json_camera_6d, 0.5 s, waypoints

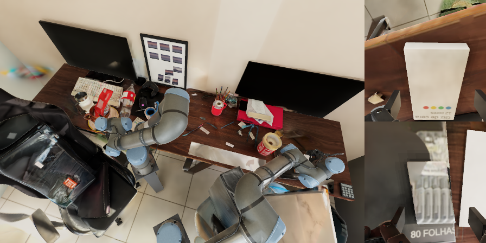R 764 302 1133, 12 31 94, 98 12 -17, 79. L -382 58 1287, 23 16 96, -84 -47 28, 88. Camera 1194, 0 -50 -86
{"right": {"position": [0.764, 0.302, 1.133], "rotation": [0.162, -0.945, 0.285, 0.979, 0.117, -0.166], "gripper": 0.079}, "left": {"position": [-0.382, 0.058, 1.287], "rotation": [-0.497, 0.867, -0.021, -0.836, -0.472, 0.280], "gripper": 0.088}}

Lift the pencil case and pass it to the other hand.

{"right": {"position": [0.764, 0.317, 1.158], "rotation": [0.161, -0.944, 0.287, 0.980, 0.118, -0.164], "gripper": 0.080}, "left": {"position": [-0.382, 0.058, 1.287], "rotation": [-0.498, 0.867, -0.022, -0.836, -0.473, 0.279], "gripper": 0.088}}
